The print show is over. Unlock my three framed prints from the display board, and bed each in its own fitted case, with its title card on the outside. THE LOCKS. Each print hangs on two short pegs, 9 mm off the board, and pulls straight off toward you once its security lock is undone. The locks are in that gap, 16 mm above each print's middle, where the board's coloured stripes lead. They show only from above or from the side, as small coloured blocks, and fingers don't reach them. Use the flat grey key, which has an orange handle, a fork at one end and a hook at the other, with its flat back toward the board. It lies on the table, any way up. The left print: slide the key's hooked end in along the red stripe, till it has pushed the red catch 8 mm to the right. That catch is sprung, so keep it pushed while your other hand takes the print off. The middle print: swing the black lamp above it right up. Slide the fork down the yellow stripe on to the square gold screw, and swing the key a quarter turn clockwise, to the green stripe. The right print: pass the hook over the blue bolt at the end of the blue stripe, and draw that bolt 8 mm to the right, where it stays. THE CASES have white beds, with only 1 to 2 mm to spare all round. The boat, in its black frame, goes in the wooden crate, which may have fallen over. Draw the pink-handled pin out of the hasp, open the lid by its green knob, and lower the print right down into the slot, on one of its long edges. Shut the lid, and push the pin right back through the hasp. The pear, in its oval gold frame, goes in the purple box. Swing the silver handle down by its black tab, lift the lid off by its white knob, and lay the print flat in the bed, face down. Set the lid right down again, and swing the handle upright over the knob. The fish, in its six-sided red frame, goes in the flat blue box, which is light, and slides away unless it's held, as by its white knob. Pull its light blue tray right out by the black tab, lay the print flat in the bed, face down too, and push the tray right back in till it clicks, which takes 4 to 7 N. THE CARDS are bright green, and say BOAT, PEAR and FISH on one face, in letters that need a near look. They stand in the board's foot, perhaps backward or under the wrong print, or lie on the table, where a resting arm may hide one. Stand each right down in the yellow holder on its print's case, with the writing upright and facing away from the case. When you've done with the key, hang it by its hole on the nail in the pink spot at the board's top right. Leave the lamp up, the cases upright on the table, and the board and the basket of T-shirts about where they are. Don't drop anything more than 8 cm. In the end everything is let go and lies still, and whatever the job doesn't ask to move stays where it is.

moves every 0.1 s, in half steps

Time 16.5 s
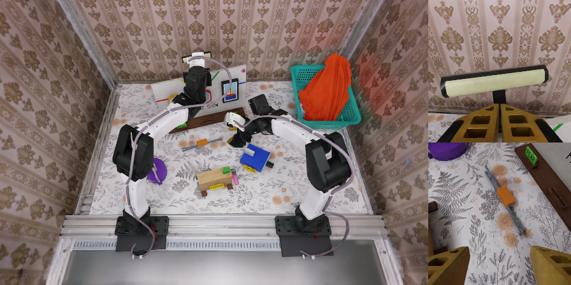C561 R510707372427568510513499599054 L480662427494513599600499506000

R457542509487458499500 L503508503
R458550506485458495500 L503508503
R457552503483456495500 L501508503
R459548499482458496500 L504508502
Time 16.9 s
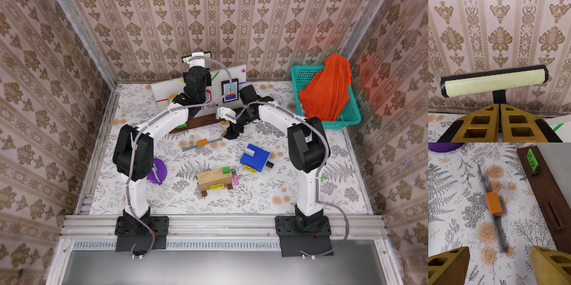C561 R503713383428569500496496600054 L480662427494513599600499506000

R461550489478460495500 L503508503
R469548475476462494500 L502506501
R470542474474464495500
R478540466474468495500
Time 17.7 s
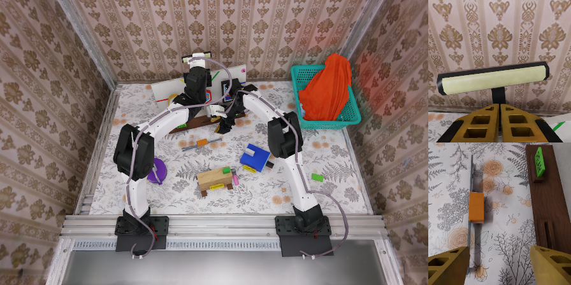C561 R495720391432572485475497597054 L481664428494514599600499506000

R486532443475492498500
R487536446475494498500
R486540448475494498500
R488542449475496498500
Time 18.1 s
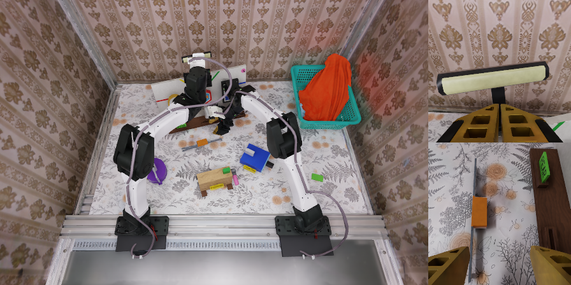C561 R493720389432572483473497596054 L481664428494514599600499506000

R491542450475496498500
R495538452475498498500
R497534457477498498500
R496532459477498498500
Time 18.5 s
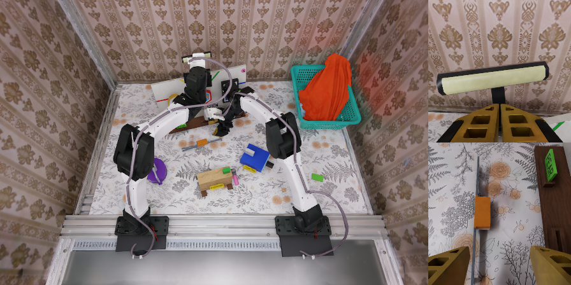C561 R493722388433572482473499596054 L481664428494514599600499506000

R496530459477498498500
R497526463479498497500
R498520471484498497500
R502510481487500499500
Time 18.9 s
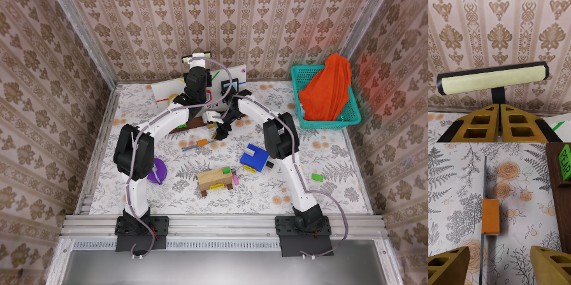C561 R491725384433570477472504596054 L481664428494514599600499506000

R506502487492500499500
R507500494
R506500496
R504498500
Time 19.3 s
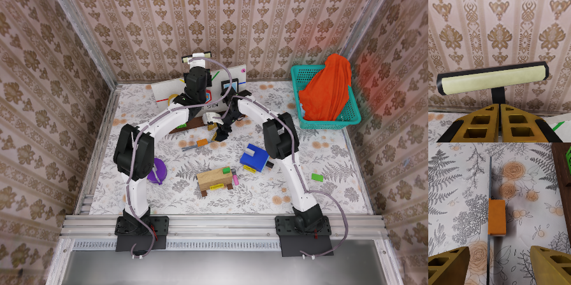C561 R491725383433570475472508596054 L481664428494514599600499506000

R504498502
R503498503
R502498505
R500498504
R500498504
R500498504
R500498504
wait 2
R521482516500502509500 L495516487491512505540
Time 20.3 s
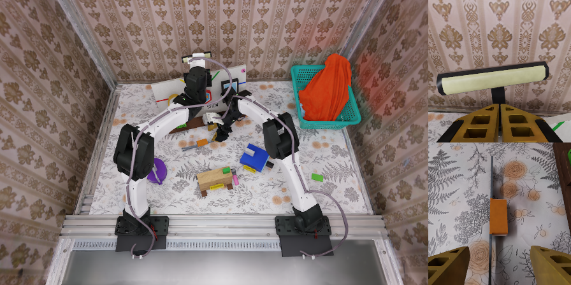C561 R492725383433570474472508596054 L481664428495514599600499505007

R542466528501506518500 L492534474483524508540
R544464528501506518500 L489536471483524510529
R556454531500506524500 L489534465480530511506
R556440527500504529500 L484536462480534511500
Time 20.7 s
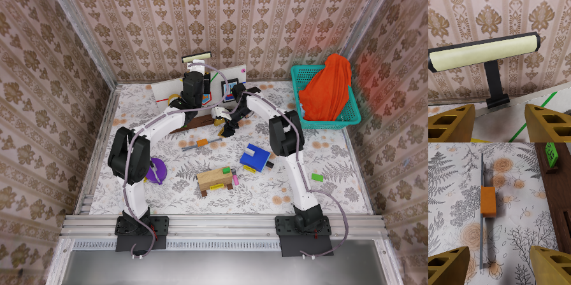C561 R500723388427564477476508597054 L481670423506523597600503493043

R536444512502500525500 L485530469483528510500
R517454501503498517500 L487538466480532511500
R501462494506496511500 L493544462477536512500
R492464488505494509500 L490558449471542516500
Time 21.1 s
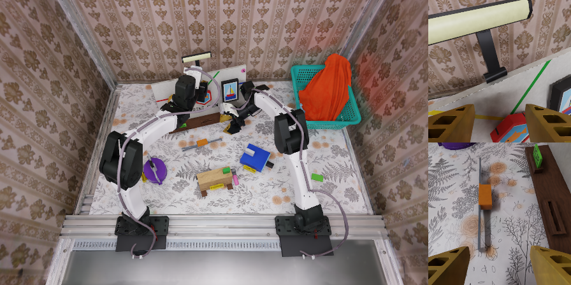C561 R505721391422559478478507597054 L479676418518533593597506478044

R492466488506494507500 L488562444469544515500
R494468489504496506500 L488562442469546515500
R493470490505496504500 L490564439468548514500
R494472493505498504500 L491566437468548514500
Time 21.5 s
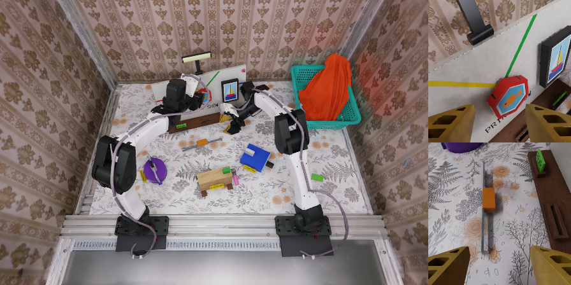C561 R504719390422558477476507597054 L477685411533548582591508459044

R495476498 L492568435468550514500
R498486499 L491570431467550516500
L492570429468550514500
R501506503 L491570426466550513500
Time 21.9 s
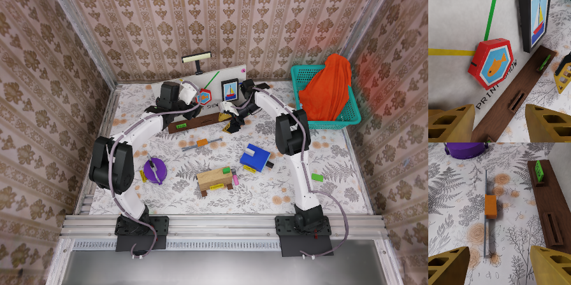C561 R503716389421557477476505597054 L476694403545561565579507440044

R501508503 L489570425466550513500
R501506503 L488574424464550512500
R501506503 L488574424464550512500
R501506503 L489578427461550513500
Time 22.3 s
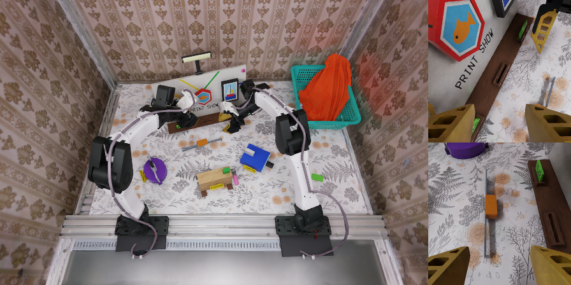C561 R503716389421557477476505597054 L473702394552572546564503423044

R501506503 L490582430461550513500
R501506503 L490582430459550513500
R501504503 L487580426458548512500
R500504504 L489560441466536507500
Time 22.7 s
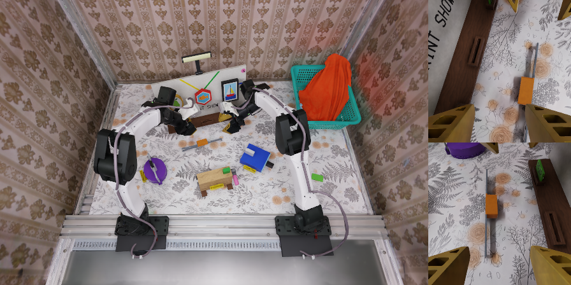C561 R504716389421557477476505597054 L472712387552582524546496412044

R500502504 L488552442467532505500
R500504504 L488546442470528504500
R500504504 L489546447471528502500
R500502504 L488542453471522500500
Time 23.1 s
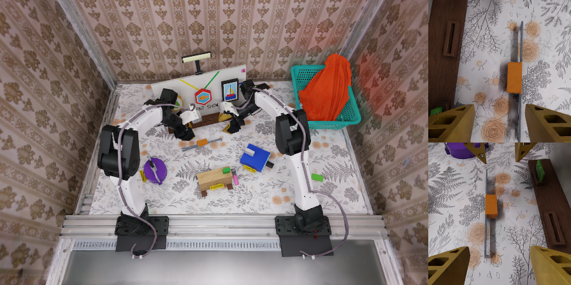C561 R503716389421557477476505597054 L472717382551585511535492407044

R500502504 L495538461474514499500
R501504503 L502532470479508497500
R501502503 L507528475482504496500
R501502503 L511530476483504495500
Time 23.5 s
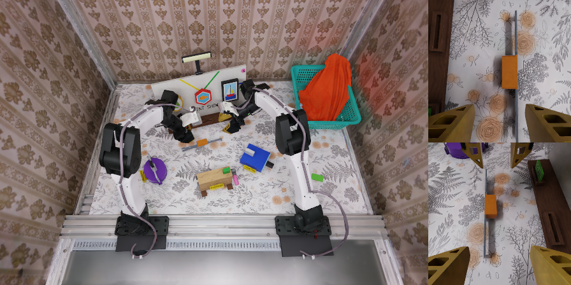C561 R503716389421557477476505597054 L471719381550586507532490406044

L510534478483502495500
L512538477483502495500
L513536475483502495500
L513534475483502495500
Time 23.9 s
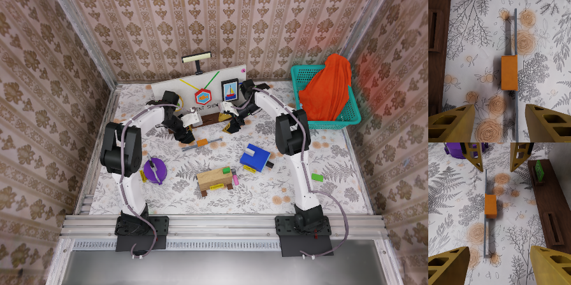C561 R503716389421557477476505597054 L472720381550586506531489406044

L511532476483502495500
L509530475483502495500
L509528475483502495500
L508526477483500495500
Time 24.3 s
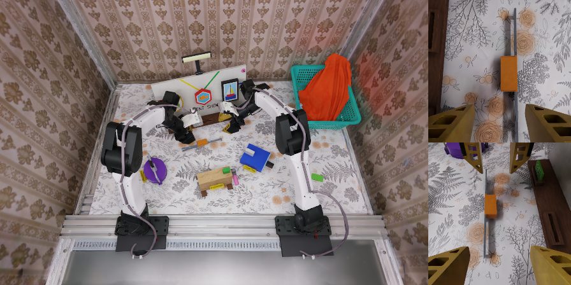C561 R503716389421557477476505597054 L472721381550586506531488406044

L506526476485500495500
L505524478486500496500
L504514482488500497500
L504504491495500498500
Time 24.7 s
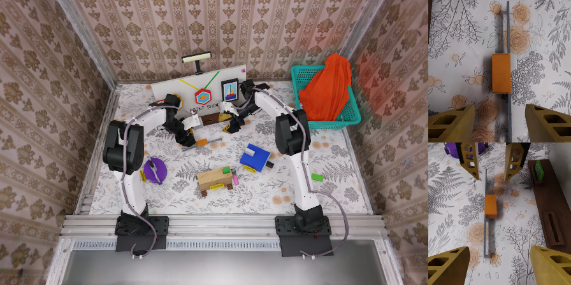C561 R503716389421557477476505597054 L473724379552586501530483406044

L502500496
hold
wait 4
R500504500 L505512498497500501500
L512524499
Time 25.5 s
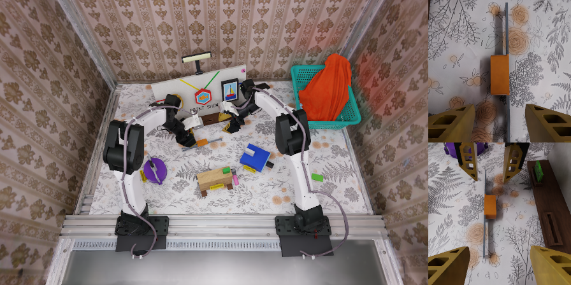C561 R503716390421557478476504597054 L474725378552585500530482406044

L512524499
R501504498 L513530499
R501504498 L512530503497500501500
R501506498 L513530506
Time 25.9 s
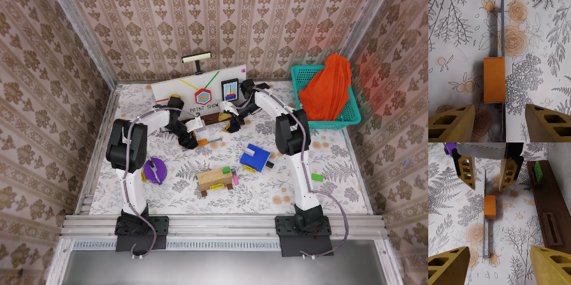C561 R503716390421557478476504597054 L476729377552585497530479407044

R501504498 L508524506
R501504498 L508516508
R501504498 L508514508
R501504498 L508520506
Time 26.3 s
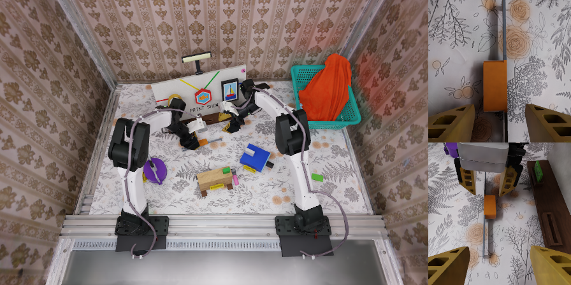C561 R503716390421557478476504597054 L477731377552585497530479407044

R501504498 L509524504499500502500
L507526503
L505518504
L503510508
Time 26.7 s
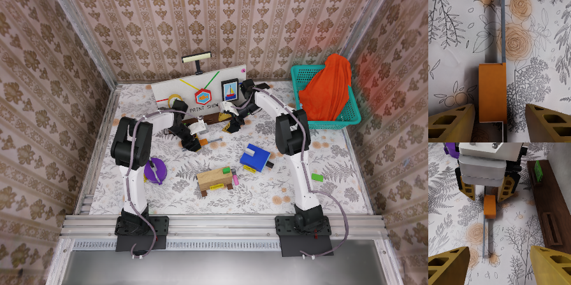C561 R503716390421557478476504597054 L478733377552586495530477407044

L500506509
L501506507
L499506506
L499506506
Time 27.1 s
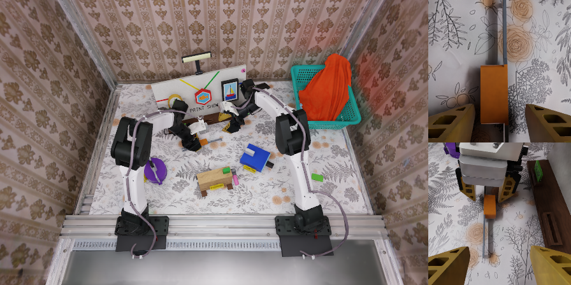C561 R503716390421557478476504597054 L478733377552585496530478407044

L499506506
L498504504
L498504504
L498504504
L499504502
L499504502
L499502502
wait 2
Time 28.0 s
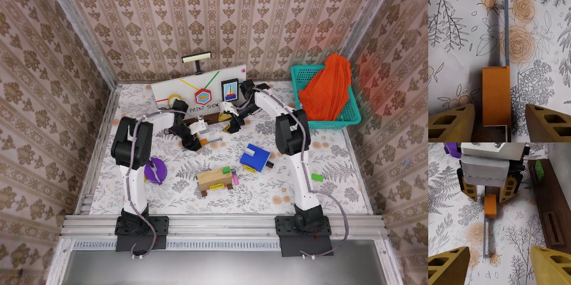C561 R503717390421557478476504597054 L478734378552585497530478407044

hold
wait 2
L497502501499500502468
L497502501499500502468
L498500499499500502483
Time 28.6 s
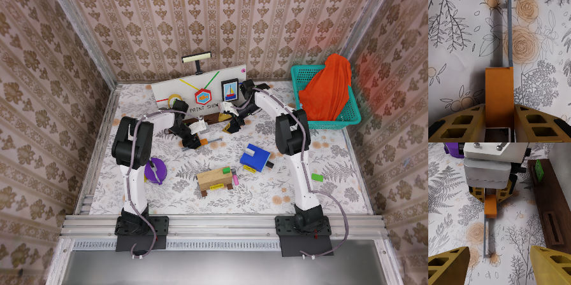C561 R503717390421557478476504597054 L478734378552586497530479407022

L498498499500500500491
L498498499500500500491
L498498499500500500491
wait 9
R489474465487504490480 L499470497
R477448429476508481480 L499442497
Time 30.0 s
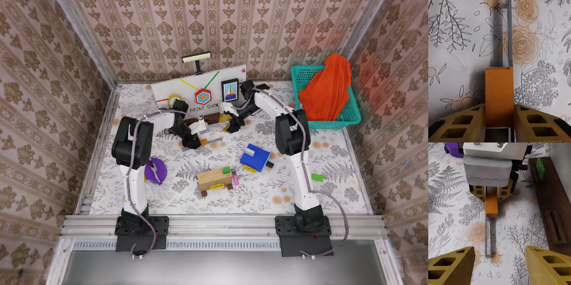C561 R503718388422558476477509597040 L478734378551586497530479407022

R471428408470510474489 L491430496505504502490
R467394407476508476500 L486422498513508501490
R472378415478510480500 L479418497520510500490
R491404441483510484500 L486428502518510499490
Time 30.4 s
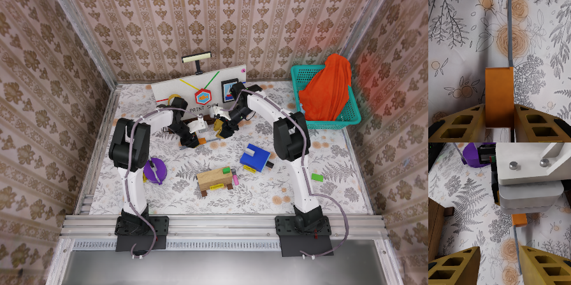C561 R497710376428563470480523595034 L477728377548587497528481406022

R497420437479512482500 L481444498522514501490
R496426430477512479500 L473460492525516502490
R489414416475510478500 L465464491531520503490
R490416430483508484500 L471466496528516501490
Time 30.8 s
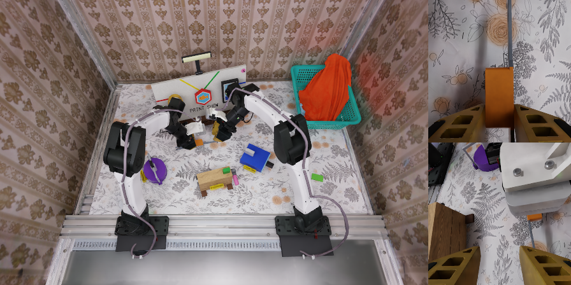C561 R495705368433566465487536592034 L473727373545589499522487403022

R487438446491506491500 L473462508537520501490
R483466464497506497500 L470462509545524502490
R479488469 L471460502552528506490
R467496475 L475454507558530506490
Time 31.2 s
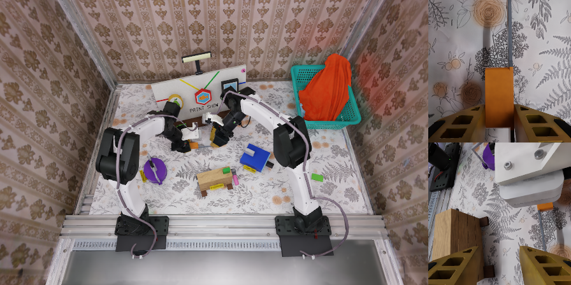C561 R493707361436567461491544590034 L468726370541591505512501401022

R469480486509500504500 L485452515563532506490
R478462499513502506500 L491452516563532506490
R489456506512502508500 L497452516562532508490
R493456506512502508500 L502450516564530509490
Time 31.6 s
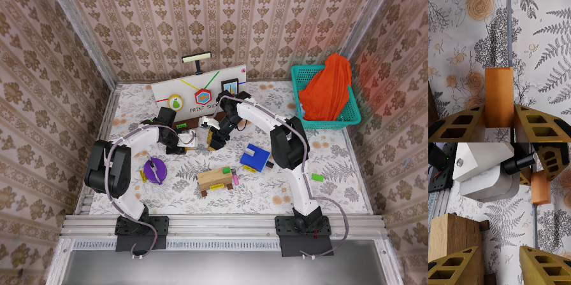C561 R490709360436567461492544590034 L465723368538590520498522403022

R494456504512500508500 L509448515564530509490
R497456503510500507500 L511446514565530507490
R497458501511500505500 L515442515567528508490
R497466501509500504500 L518440514567528508490
